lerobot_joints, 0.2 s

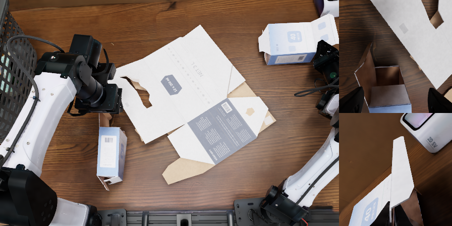R joints -38 126 51 60 -39 36, 460 -475 86, 98 3 -17, -10 -69 -71, 2. L joints -13 94 80 -73 6 -5, 295 165 154, 3 -11 -99, -16 -98 10, 60. Camera 9 -30 870, 33 4 -94, -7 -99 -7
{"right_j1.pos": -38.3, "right_j2.pos": 125.7, "right_j3.pos": 51.3, "right_j4.pos": 60.4, "right_j5.pos": -38.7, "right_j6.pos": 36.4, "right_grip.pos": 2, "left_j1.pos": -13.0, "left_j2.pos": 94.4, "left_j3.pos": 80.2, "left_j4.pos": -72.8, "left_j5.pos": 5.5, "left_j6.pos": -4.6, "left_grip.pos": 59}

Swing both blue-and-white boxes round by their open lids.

{"right_j1.pos": -38.0, "right_j2.pos": 115.9, "right_j3.pos": 48.8, "right_j4.pos": 52.0, "right_j5.pos": -36.6, "right_j6.pos": 31.5, "right_grip.pos": 0, "left_j1.pos": -16.7, "left_j2.pos": 87.9, "left_j3.pos": 74.7, "left_j4.pos": -66.4, "left_j5.pos": 8.4, "left_j6.pos": -2.2, "left_grip.pos": 59}
